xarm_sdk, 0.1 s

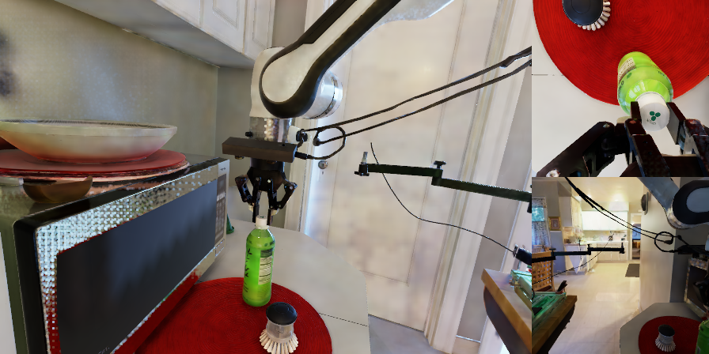R 626 -64 208, 0 1 -100, 100 2 0, 29. Camera 440 497 428, 31 -93 -21, -94 -33 7
arm.set_servo_cartesian([625.7, -63.7, 208.1, 179.9, -0.3, 90.9])
arm.set_gripper_position(284)

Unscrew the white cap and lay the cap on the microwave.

arm.set_servo_cartesian([625.6, -62.5, 196.4, 179.8, -0.3, 112.8])
arm.set_gripper_position(1)
